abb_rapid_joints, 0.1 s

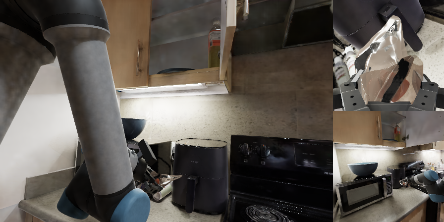R joints -192 -74 145 -219 -92 38, 522 18 171, 82 -21 -53, -50 -70 -51, 58. Camera -30 -256 376, 91 40 9, 40 -92 4
MoveAbsJ [-191.9,-74.4,145.0,-218.9,-91.8,38.1], vmax, fine, tool0;
g_MoveTo 57.6;

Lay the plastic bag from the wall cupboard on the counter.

MoveAbsJ [-192.0,-54.2,145.6,-239.6,-91.8,38.1], vmax, fine, tool0;
g_MoveTo 17.7;
